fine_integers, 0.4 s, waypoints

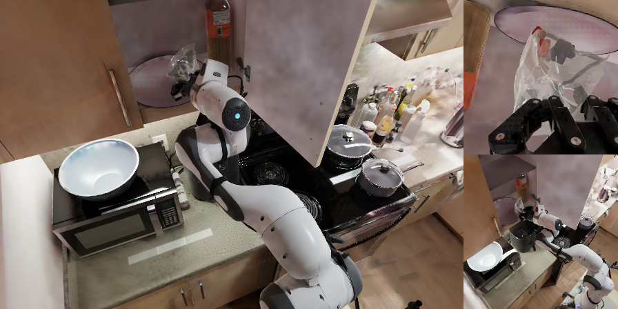R 734 43 775, 96 6 -29, -14 96 -26, 26. Camera -36 240 1279, 62 -29 -73, -42 -91 1
73361,4305,77482,-3156,18358,-1475,2628

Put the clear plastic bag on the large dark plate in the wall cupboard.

84035,4373,76966,-3140,17667,-1738,42
